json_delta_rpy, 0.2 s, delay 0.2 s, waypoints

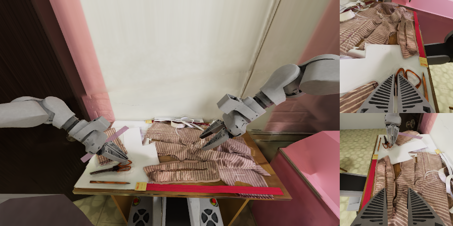R 157 -112 129, 2 62 -79, 100 -6 -1, 54. L 145 231 31, -11 -68 -72, -97 -9 23, 6. Base. Camera -231 26 549, 82 1 -58, 0 -100 0

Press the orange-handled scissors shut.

{"right": {"rotation": {"roll": -0.2, "pitch": -0.5, "yaw": -0.2}}, "left": {"position": {"x": -0.7, "y": -0.5, "z": -1.5}, "rotation": {"roll": 0.3, "pitch": -0.3, "yaw": -0.5}, "grip": 0.17}, "base": {"forward": -0.3, "left": -0.4, "turn_left": 0.0}}
